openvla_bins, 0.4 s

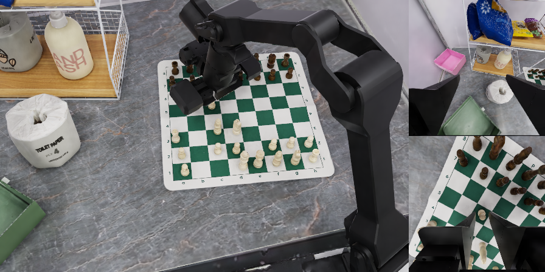R 16 -78 866, -12 42 90, 81 -48 33, 25. L -399 -111 570, -17 -28 95, 98 -17 12, 86. Camera 712, 1 -55 -84

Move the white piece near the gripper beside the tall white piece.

128 128 127 127 126 128 0 128 128 128 128 128 128 255
